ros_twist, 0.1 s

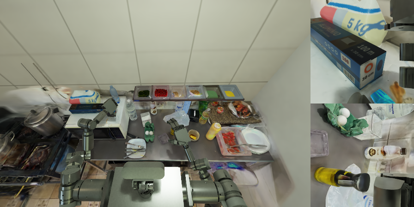R 406 -160 342, 44 45 -78, -90 18 -40, 122, tips -60 -29 152, -100 -166 147, -78 -189 142, -6 -90 63. L 621 414 386, 14 70 -70, 99 -4 15, 44, tips -57 83 128, -64 133 124, -41 157 128, -11 105 32. Camera -55 -61 1267, 64 3 -77, 2 -100 -3

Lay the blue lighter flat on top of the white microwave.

right_twist: {linear: {x: 0.000, y: 0.000, z: 0.000}, angular: {x: 0.00, y: 0.00, z: 0.00}}
right_gripper: {position: 0.124}
right_thumb: {thumb_x: 0.000, thumb_y: 0.000, thumb_z: 0.000}
right_index: {index_x: 0.000, index_y: 0.000, index_z: 0.000}
right_middle: {middle_x: 0.000, middle_y: 0.000, middle_z: 0.000}
right_ring: {ring_x: 0.000, ring_y: 0.000, ring_z: 0.000}
left_twist: {linear: {x: -0.122, y: 0.101, z: 0.110}, angular: {x: -0.61, y: -0.01, z: 0.01}}
left_gripper: {position: 0.046}
left_thumb: {thumb_x: 0.000, thumb_y: 0.000, thumb_z: 0.000}
left_index: {index_x: 0.000, index_y: 0.000, index_z: 0.000}
left_middle: {middle_x: 0.000, middle_y: 0.000, middle_z: 0.000}
left_ring: {ring_x: 0.000, ring_y: 0.000, ring_z: 0.000}
